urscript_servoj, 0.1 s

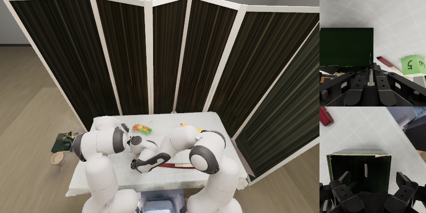R joints -1 23 53 -133 -28 144 154, 301 171 89, -3 2 -100, -81 59 4, 85. L joints 13 21 -6 -130 -36 107 -69, 387 161 89, -45 -65 -61, 82 -57 0, 6. Camera -107 33 1150, 70 0 -72, 2 -100 3
servoj([-0.0226, 0.4089, 0.9266, -2.3209, -0.4939, 2.5113, 2.6909]) # right
rq_move(0) # right
servoj([0.2252, 0.3678, -0.1111, -2.2699, -0.6308, 1.8722, -1.1962]) # left
rq_move(236) # left

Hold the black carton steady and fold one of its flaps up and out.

servoj([0.0414, 0.4957, 0.8465, -2.3158, -0.5372, 2.5801, 2.7034]) # right
rq_move(255) # left
